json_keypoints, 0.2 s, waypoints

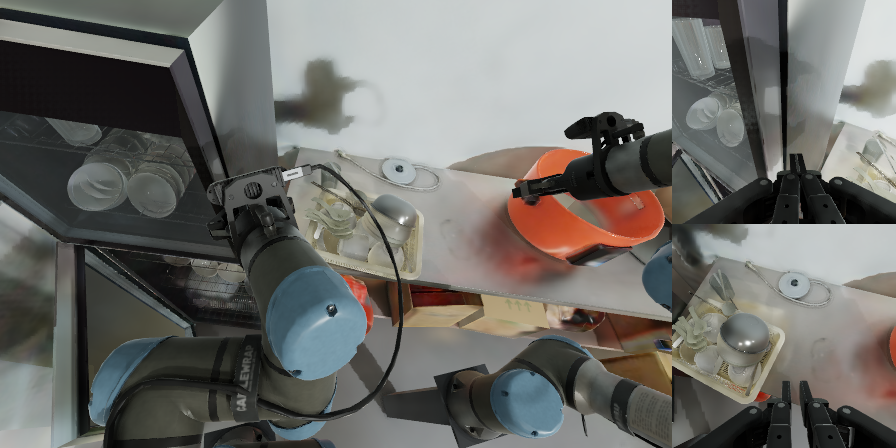R 369 -362 444, 50 1 -87, 1 -100 -1, 12. L 392 205 473, 85 25 -46, 28 -96 0, 0. Camera 88 148 838, 53 -20 -82, -20 -97 10
{"right": {"points": [309.1, -363.7, 547.9, 369.1, -346.1, 444.2, 369.4, -378.3, 443.9]}, "left": {"points": [289.4, 175.6, 528.5, 394.5, 195.5, 473.2, 388.8, 215.1, 473.2]}}

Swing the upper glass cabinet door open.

{"right": {"points": [309.1, -363.7, 547.9, 369.1, -346.1, 444.2, 369.4, -378.4, 443.9]}, "left": {"points": [291.5, 173.7, 527.8, 397.3, 194.5, 474.2, 391.6, 213.7, 474.2]}}
